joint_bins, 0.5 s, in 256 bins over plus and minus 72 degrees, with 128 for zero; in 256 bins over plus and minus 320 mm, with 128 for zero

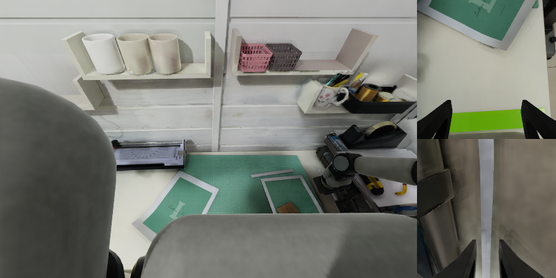R joints -37 64 -68 -83 -98 -36 -41, 383 -467 24, 14 -52 -84, 1 85 -53, 19. L joints -55 99 -74 -85 29 -42 -72, 298 428 270, -2 -54 -84, -100 2 1, 60. Torso joints 702. Base. Camera 62 60 656, 70 -1 -71, -1 -100 0

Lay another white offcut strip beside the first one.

119 138 121 98 163 138 98 56 128 128 128 128 128 128 128 171 128 128 128 128
